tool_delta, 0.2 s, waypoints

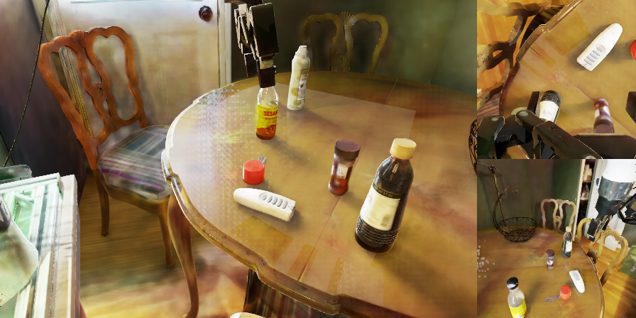R 35 171 478, 16 98 -15, -16 18 97, 88. Camera 456, 1 55 84, 100 -1 0

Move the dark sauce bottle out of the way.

R490494502498499499500
